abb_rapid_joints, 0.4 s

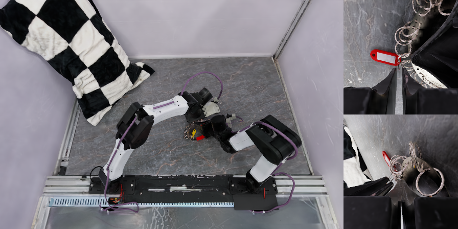R joints 34 97 20 41 7 95, 297 -83 15, 73 37 -57, -52 -24 -82, 0. L joints -51 127 99 -43 -3 25, 314 -52 30, 24 -24 -94, -95 -26 -18, 6. Camera -167 14 956, 48 3 -88, 1 -100 -3
T_ROB_R: MoveAbsJ [33.7,96.7,20.4,41.0,6.7,94.8], vmax, fine, tool0;
T_ROB_R: g_MoveTo 0.0;
T_ROB_L: MoveAbsJ [-51.2,126.6,99.3,-42.9,-2.6,25.2], vmax, fine, tool0;
T_ROB_L: g_MoveTo 6.2;

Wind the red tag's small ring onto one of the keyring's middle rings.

T_ROB_R: MoveAbsJ [33.8,96.8,20.2,38.8,6.9,94.7], vmax, fine, tool0;
T_ROB_L: MoveAbsJ [-51.4,127.3,100.2,-43.4,-2.6,24.9], vmax, fine, tool0;
T_ROB_L: g_MoveTo 7.0;
